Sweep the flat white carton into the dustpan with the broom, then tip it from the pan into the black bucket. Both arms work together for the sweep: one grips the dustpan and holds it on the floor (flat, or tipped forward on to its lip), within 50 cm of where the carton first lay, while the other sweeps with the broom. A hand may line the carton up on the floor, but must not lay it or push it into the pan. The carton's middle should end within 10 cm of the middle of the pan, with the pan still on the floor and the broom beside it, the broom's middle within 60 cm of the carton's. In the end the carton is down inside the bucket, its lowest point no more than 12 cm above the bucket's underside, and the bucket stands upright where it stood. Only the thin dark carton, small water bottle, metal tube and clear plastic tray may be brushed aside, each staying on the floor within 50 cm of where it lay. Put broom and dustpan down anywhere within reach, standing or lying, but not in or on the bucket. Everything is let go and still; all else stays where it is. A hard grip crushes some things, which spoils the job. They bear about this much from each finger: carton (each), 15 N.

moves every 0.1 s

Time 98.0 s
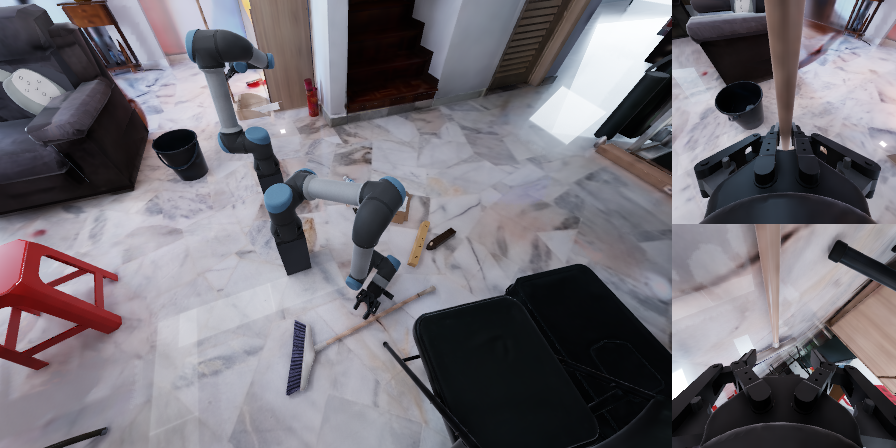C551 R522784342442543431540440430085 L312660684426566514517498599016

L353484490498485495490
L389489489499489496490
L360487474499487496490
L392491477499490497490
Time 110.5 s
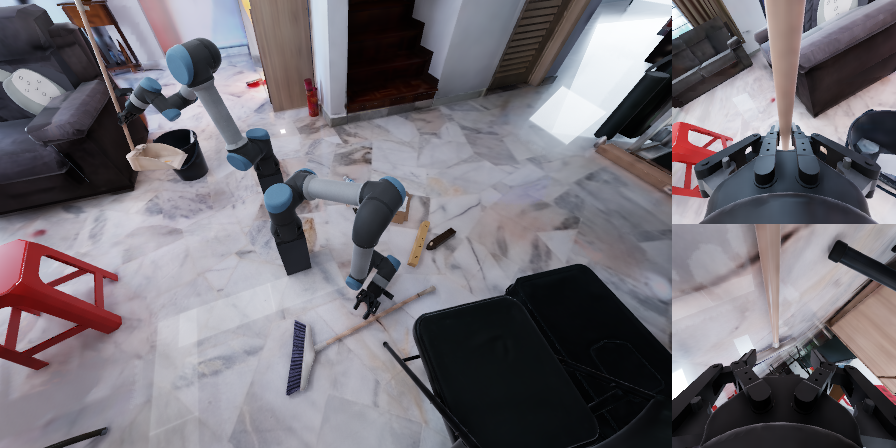C551 R522784342442543431540440430085 L216662551418557489509531595016

L458597470509505496490
L460616459511506496490
L467630449512507497490
L476607457510506498490
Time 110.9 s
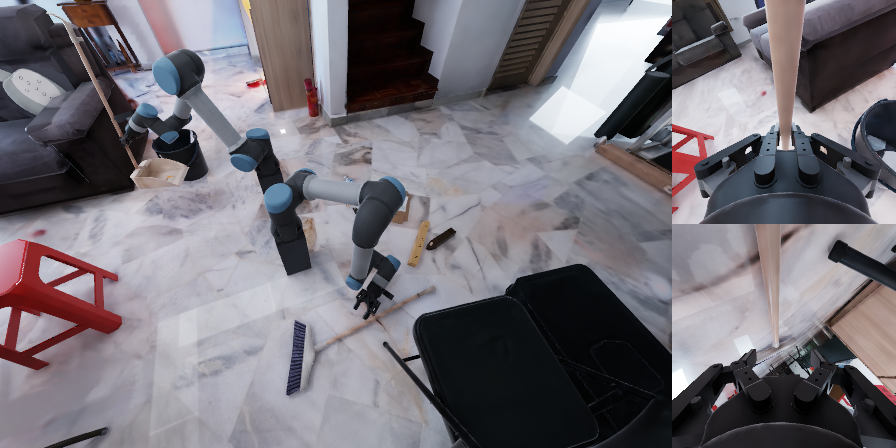C551 R522784342442543431540440430085 L206689542420560498514522597016

L484620448511506499490
L495625444511506499490
L499600455509505500490
L507601453509505500490
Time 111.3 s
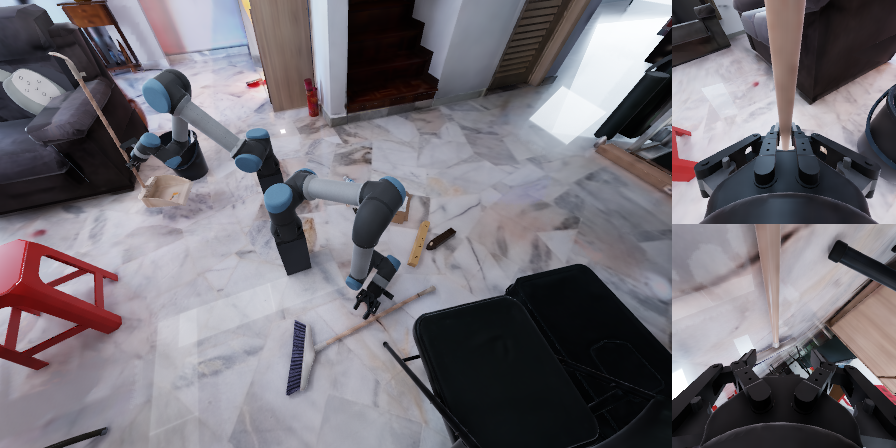C551 R522784342442543431540440430085 L204714531421561507519514597016

L512591458508505501490
L513575465506504501490
L511554476504503501490
L507534486502502500490
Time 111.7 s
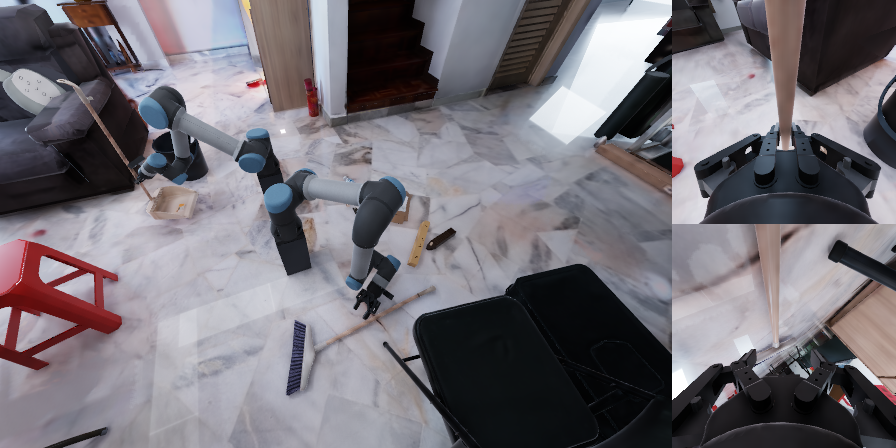C551 R522784342442543431540440430085 L206733521421560513522508597016

L504519493
L501511497
L500507499
L499505500
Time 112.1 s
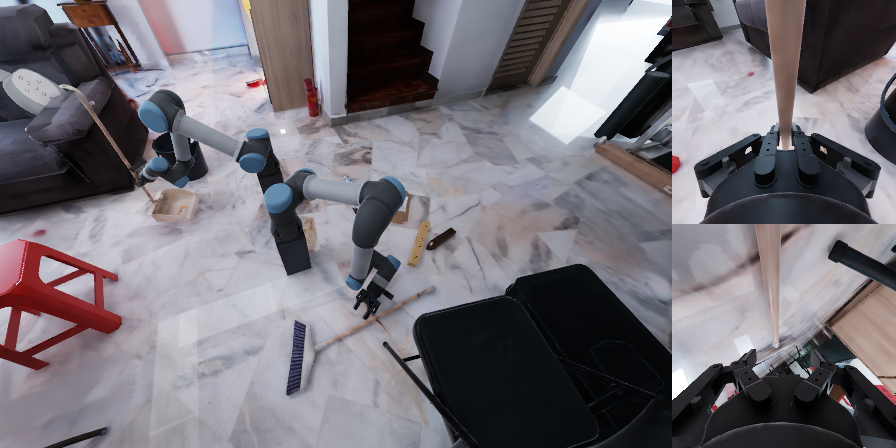C551 R522784342442543431540440430085 L207738519421560514523507597016

L499503500
L499502501
hold
hold
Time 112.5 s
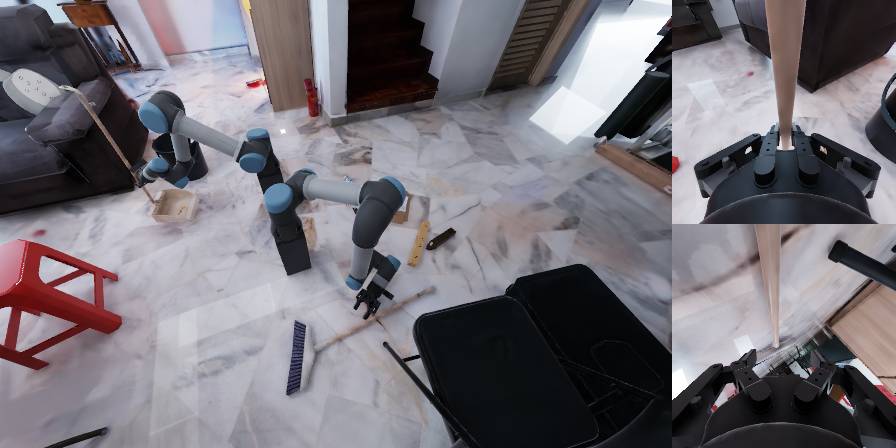C551 R522784342442543431540440430085 L207738519421560514523507597016

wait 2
L501502500
L501505500
L501509500500499499490
L501513500
L501516501500499498490
L500518501
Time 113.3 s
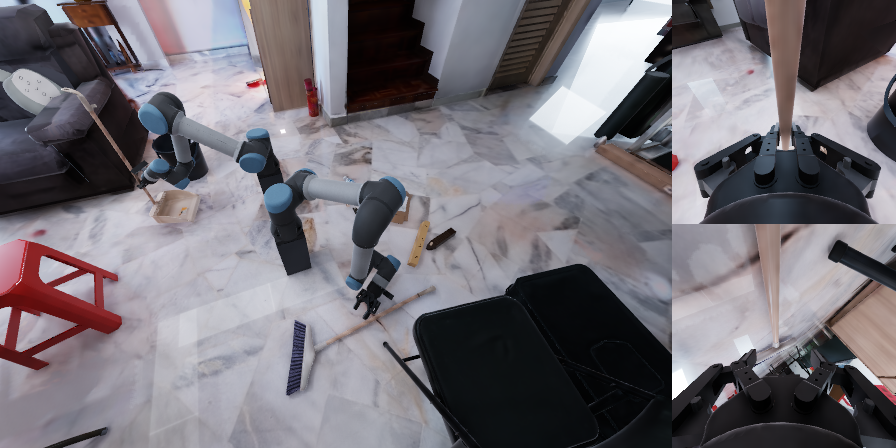C551 R522784342442543431540440430085 L207741519421560514522507597016

L500519501500499497490
L500519501500498497490
L500517501
L501515501
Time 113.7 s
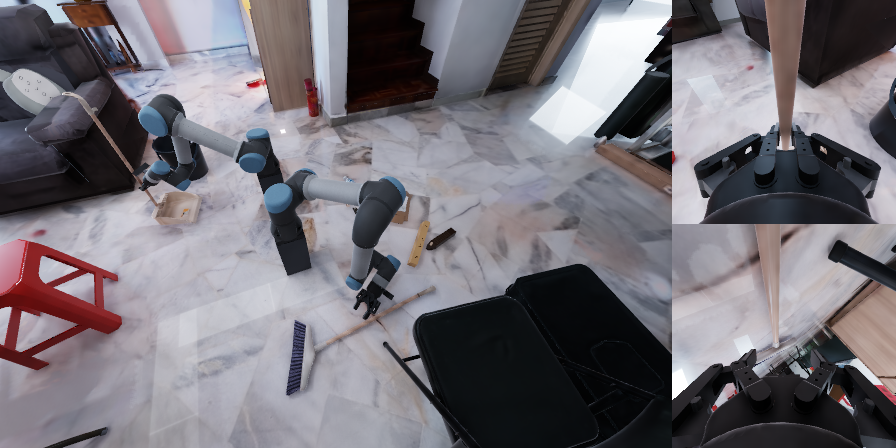C551 R522784342442543431540440430085 L207745519422562513521507597016

L501513501
L501510501
L501507501500500499518
L501503501500500499518
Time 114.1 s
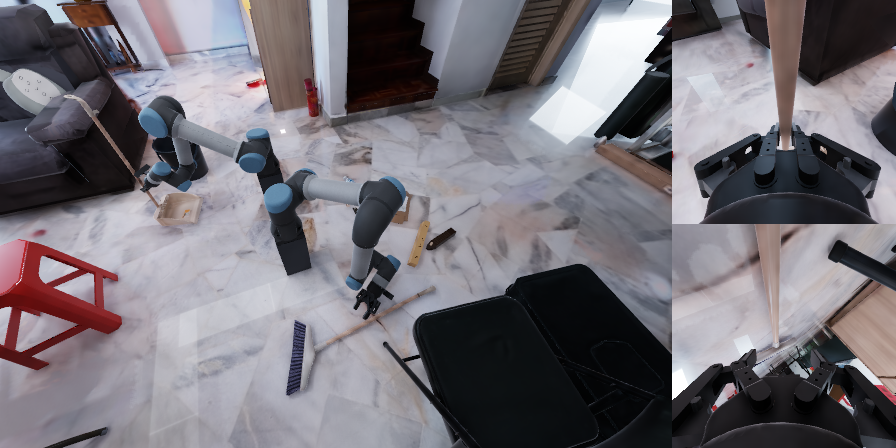C551 R522784342442543431540440430085 L208748519423562512521506598016

L502501500500500499532
L502500500500500499532
L505498500500500499531
L507496500500500500516
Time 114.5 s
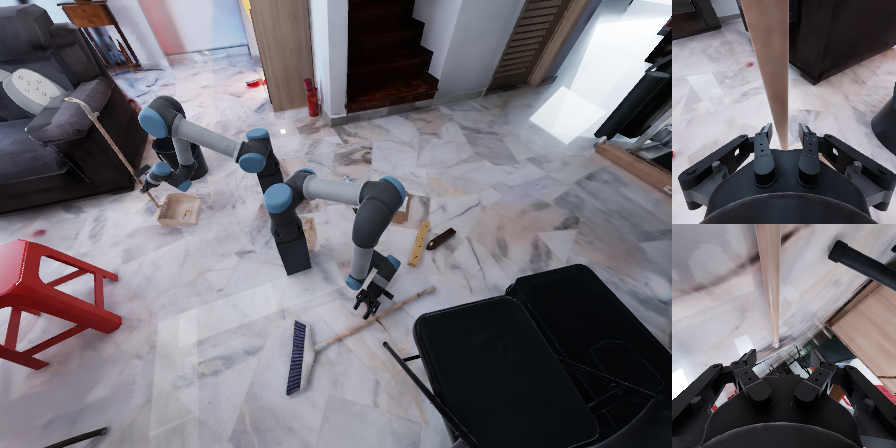C551 R522784342442543431540440430085 L208748519423563512521506598045

L510492499500500500509
L513489498
L515486498
L516485497
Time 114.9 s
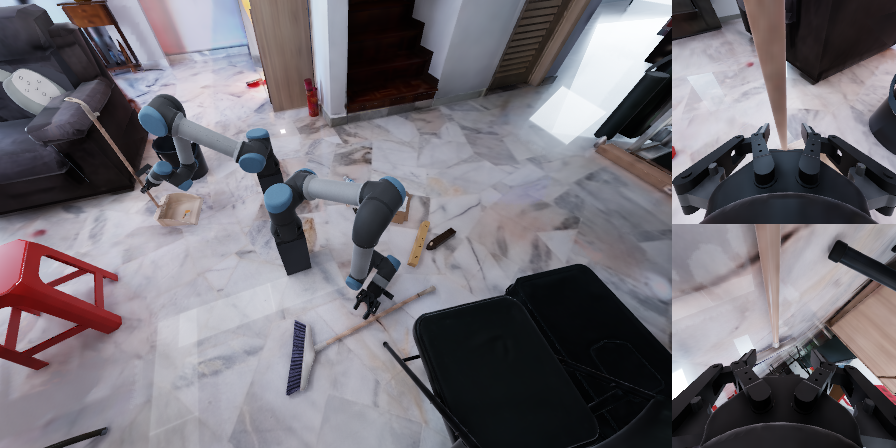C551 R522784342442543431540440430085 L211747519423563512521506598050

L517484497500500500513
L517484496500500500512
L517483496500500500523
L516483496500500500523
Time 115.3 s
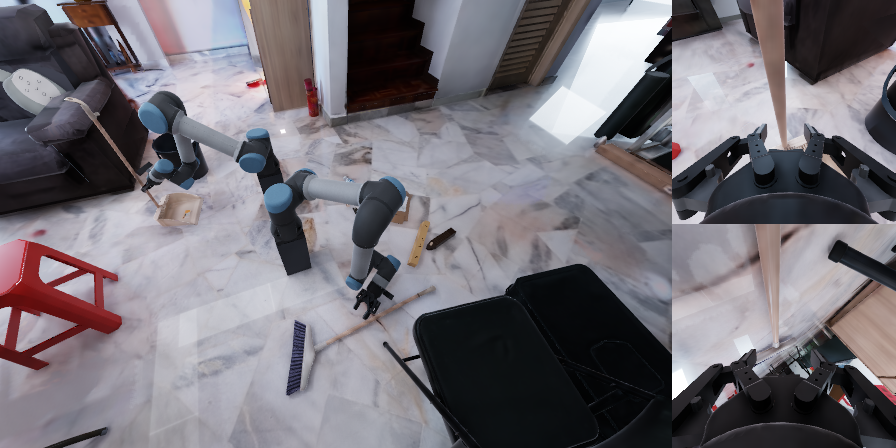C551 R522784342442543431540440430085 L215743518423563512521506598060

L515481496500500500527
L513480497500500500522
L511479497500500500516
L508478498500500500512
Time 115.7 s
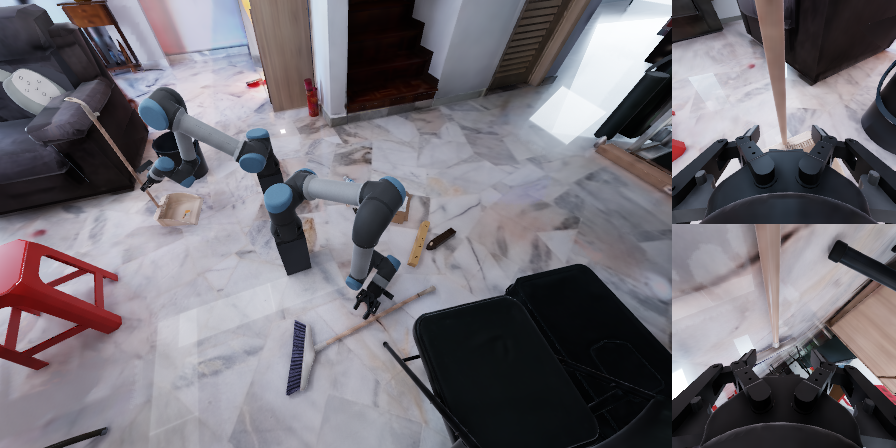C551 R522784342442543431540440430085 L218739518423563512521506598082

L506482498500500500505
L504487498
L503492499
L502495499
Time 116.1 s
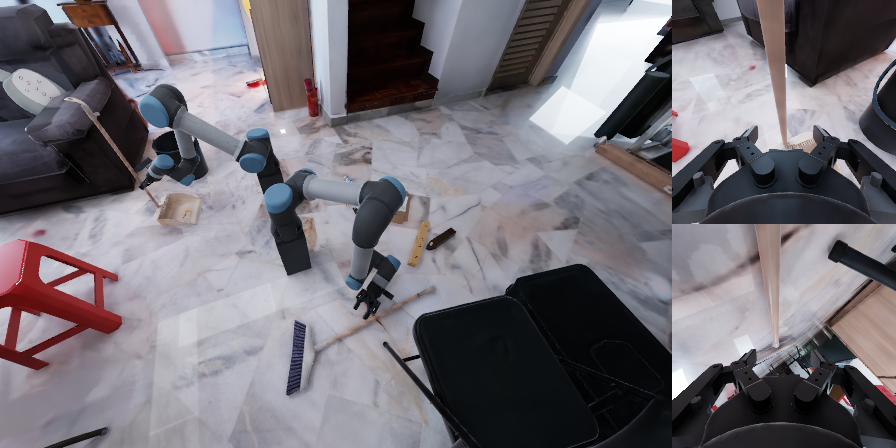C551 R522784342442543431540440430085 L218736518423563512521507598085

L502497499
L501498499
L501498499
hold
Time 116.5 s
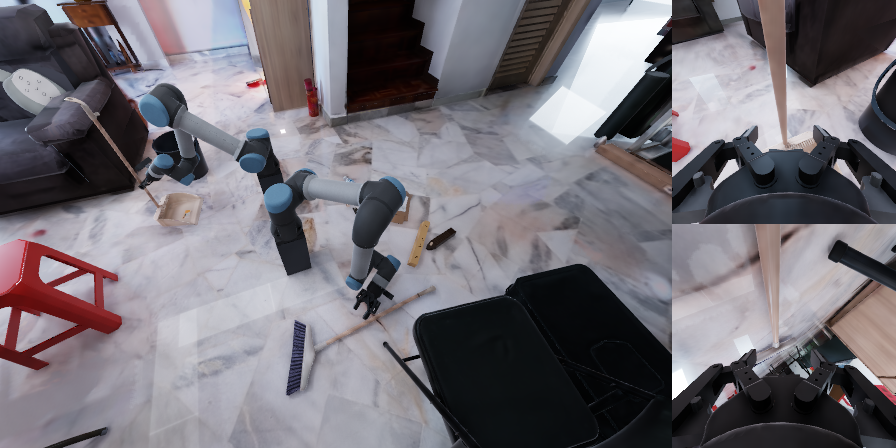C551 R522784342442543431540440430085 L219735517423563512521506598085

hold
hold
hold
hold
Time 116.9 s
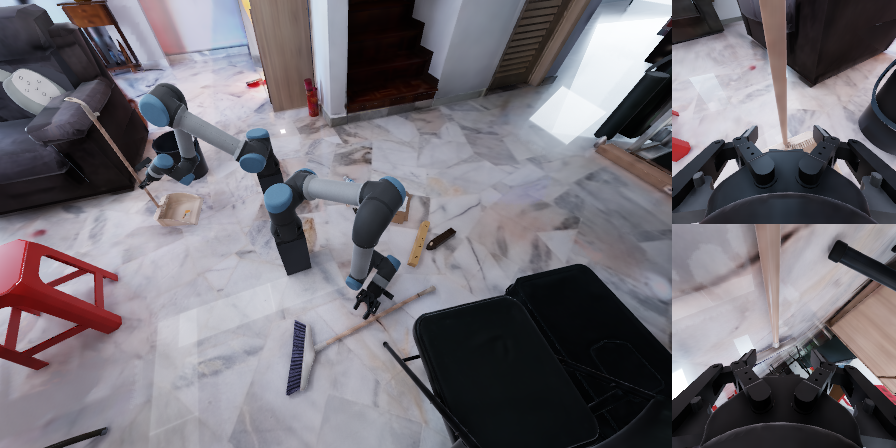C551 R522784342442543431540440430085 L219735517423563512521506598085

hold
hold
hold
hold
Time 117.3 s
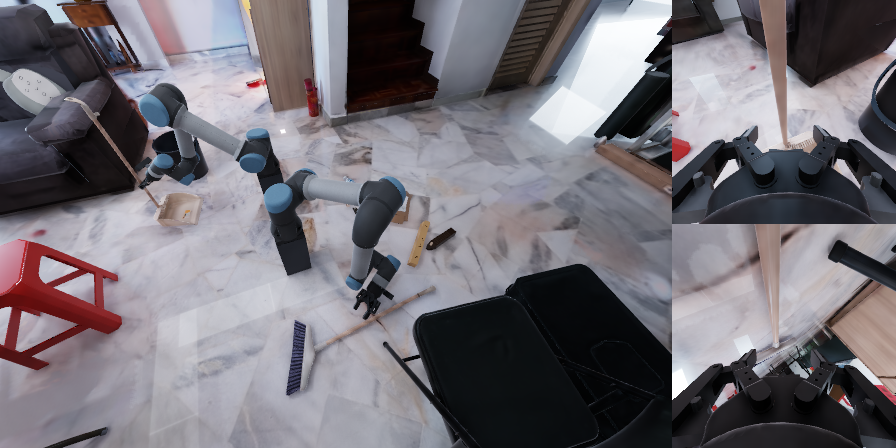C551 R522784342442543431540440430085 L219735517423563512521506598085

hold
hold
hold
hold
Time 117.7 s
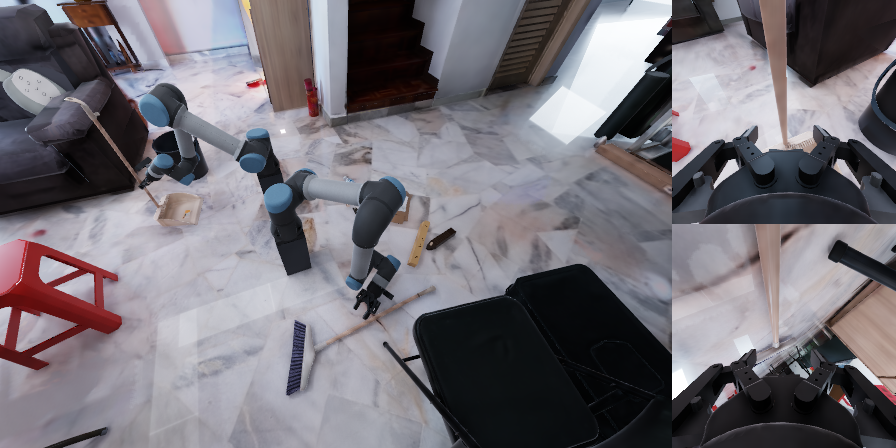C551 R522784342442543431540440430085 L219735517423563512521506598085

done
